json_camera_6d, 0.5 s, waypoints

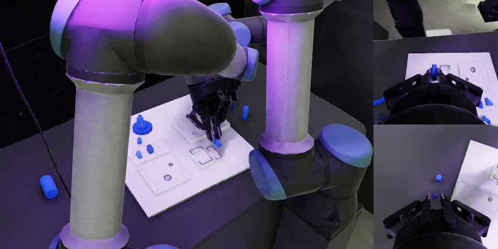R 146 -89 1301, 20 83 51, -62 51 -59, 25. L 76 26 1116, 25 93 27, -85 34 -40, 13. Camera 835, 0 -76 -65
{"right": {"position": [0.146, -0.089, 1.301], "rotation": [0.756, 0.202, -0.623, -0.623, 0.513, -0.590], "gripper": 0.025}, "left": {"position": [0.076, 0.026, 1.116], "rotation": [0.465, 0.125, -0.877, -0.849, 0.345, -0.401], "gripper": 0.013}}

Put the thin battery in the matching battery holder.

{"right": {"position": [0.146, -0.088, 1.301], "rotation": [0.756, 0.202, -0.623, -0.623, 0.513, -0.590], "gripper": 0.025}, "left": {"position": [0.077, 0.036, 1.120], "rotation": [0.459, 0.124, -0.880, -0.853, 0.339, -0.397], "gripper": 0.000}}
